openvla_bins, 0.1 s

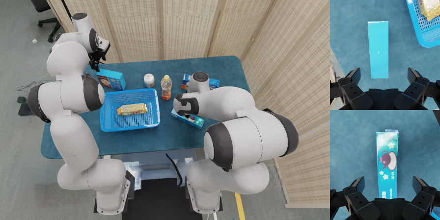R 154 5 1097, 0 46 89, -47 78 -41, 85. L -388 -273 1123, 0 46 89, -25 86 -45, 85. Camera 1100, 0 -47 -89

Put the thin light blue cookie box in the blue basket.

127 131 136 128 128 128 255 128 128 128 128 128 128 255
